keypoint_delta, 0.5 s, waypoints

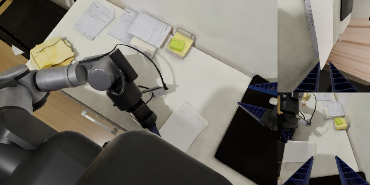R 283 495 111, -58 69 44, 60 0 80, 54. L 64 666 12, 60 53 -60, 37 -85 -37, 24. Camera 699, 0 97 23, 100 0 0

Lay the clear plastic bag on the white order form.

R500500500498500496503500503 L475504527501496499498504502
